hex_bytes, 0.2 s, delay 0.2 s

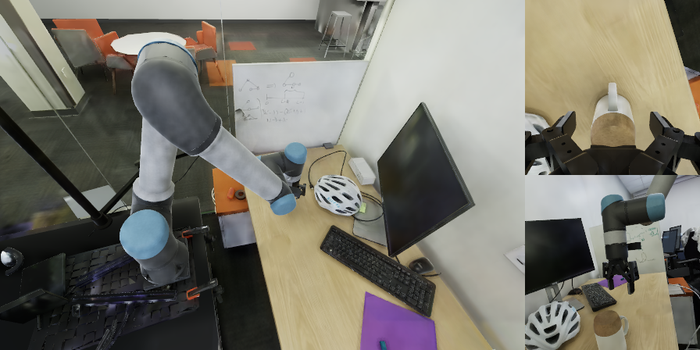R 146 745 570, 3 99 13, -97 0 22, 85. Camera 913, 4 74 68, 100 -5 0

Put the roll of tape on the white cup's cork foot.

71FA8C91D7FD84D547000
